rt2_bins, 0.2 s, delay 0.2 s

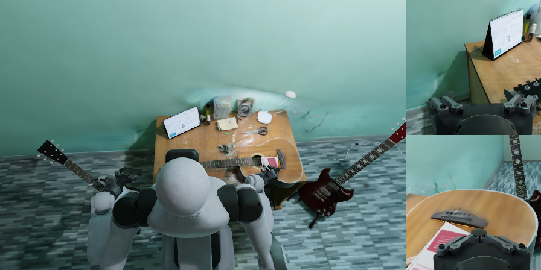R 306 -537 99, 46 -73 -51, -89 -43 -18, 0. L 301 332 206, 78 -21 -59, -26 -97 1, 90. Camera -199 -45 1383, 51 -2 -86, -5 -100 -1

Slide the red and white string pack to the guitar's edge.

0 124 131 128 128 128 128 255 128 128 128 128 128 128 0
